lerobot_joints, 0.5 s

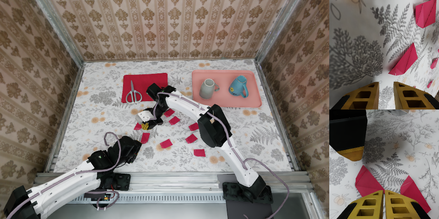R joints 47 146 126 -61 -48 -83, 250 167 55, -49 57 -66, 72 70 7, 0. L joints -46 33 7 -24 -9 -100, 161 189 24, 56 -32 -77, 67 -37 64, 14. Camera -93 20 851, 49 6 -87, 8 -100 -2
{"right_j1.pos": 46.6, "right_j2.pos": 145.9, "right_j3.pos": 126.3, "right_j4.pos": -60.9, "right_j5.pos": -48.1, "right_j6.pos": -83.2, "right_grip.pos": 0, "left_j1.pos": -46.0, "left_j2.pos": 32.6, "left_j3.pos": 6.9, "left_j4.pos": -24.5, "left_j5.pos": -9.2, "left_j6.pos": -100.2, "left_grip.pos": 15}

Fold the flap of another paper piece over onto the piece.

{"right_j1.pos": 47.1, "right_j2.pos": 148.5, "right_j3.pos": 125.2, "right_j4.pos": -62.2, "right_j5.pos": -48.6, "right_j6.pos": -83.2, "right_grip.pos": 0, "left_j1.pos": -46.2, "left_j2.pos": 33.1, "left_j3.pos": 6.6, "left_j4.pos": -22.2, "left_j5.pos": -9.8, "left_j6.pos": -100.0, "left_grip.pos": 16}
